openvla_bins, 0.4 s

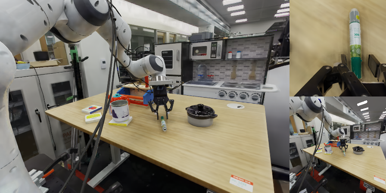R 91 109 757, 5 94 -32, -100 6 3, 44. Camera 348, -6 -96 -29

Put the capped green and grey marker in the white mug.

128 128 128 129 127 128 0
